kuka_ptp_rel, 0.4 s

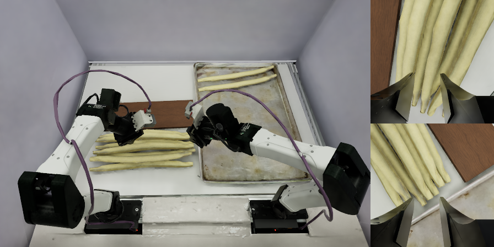R joints 47 82 52 -6 -9 -9, 253 7 142, 41 69 -60, 87 -49 3, 38. L joints -7 75 58 -56 20 61, 255 249 124, 23 -38 -90, -93 -35 -9, 38. Camera -109 45 859, 50 -1 -87, -1 -100 1

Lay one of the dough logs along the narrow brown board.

R: PTP_REL {A1 -0.09, A2 11.48, A3 8.26, A4 -1.22, A5 -6.83, A6 -6.77}
R: GRIP(37.0)
L: PTP_REL {A1 11.95, A2 8.27, A3 6.08, A4 -8.81, A5 7.36, A6 18.77}
L: GRIP(37.6)
